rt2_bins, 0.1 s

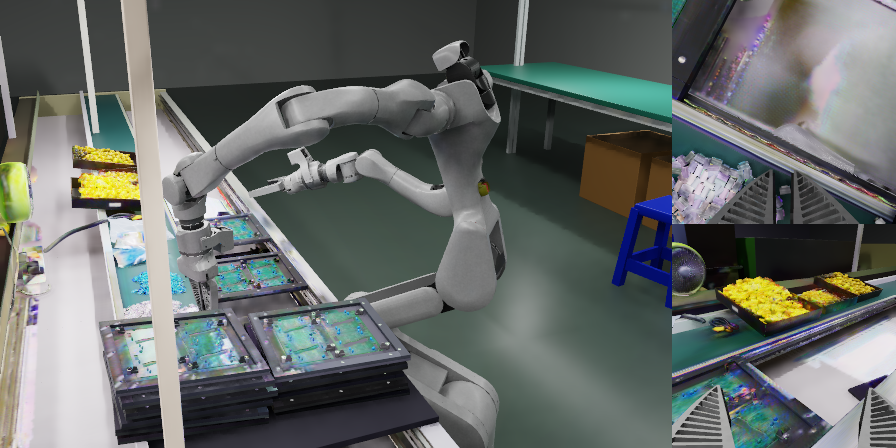R 512 -250 108, 94 -4 -33, -4 -100 2, 118. L 306 440 14, -4 -10 -99, -92 39 0, 13. Base. Camera -537 1757 806, 34 -87 -34, -93 -36 0

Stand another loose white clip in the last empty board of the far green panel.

0 128 128 128 128 128 128 5 128 128 128 128 128 128 230 128 128 128
